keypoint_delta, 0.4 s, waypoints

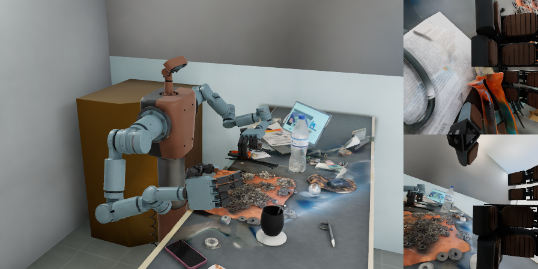R 82 596 1237, 52 0 85, -85 -15 51, 70, tips -74 -65 114, -91 -146 119, -68 -159 116, -14 -81 61, 5 -92 52. L 235 833 1987, 2 100 -6, -16 -6 -99, 51, tips -73 75 107, -81 136 115, -57 147 113, -12 82 61, 8 92 54. Base. Head -6 49. Camera 850, 0 34 94, 100 0 0

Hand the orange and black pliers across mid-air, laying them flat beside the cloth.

R500500500504501498496499502t500500500i500500500m500500500r500500500l500500501 L499503497506501539493497462t501503497i503493499m503492499r500500500l500500500 B500500500
